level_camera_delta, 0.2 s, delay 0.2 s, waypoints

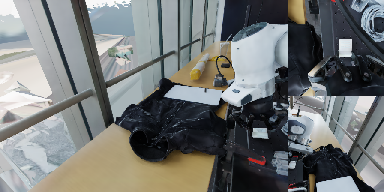R 357 360 375, 32 95 1, 80 -26 -54, 42. Camera 407, -4 44 90, 99 10 0

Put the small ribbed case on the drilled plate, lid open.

R502497504482505514461
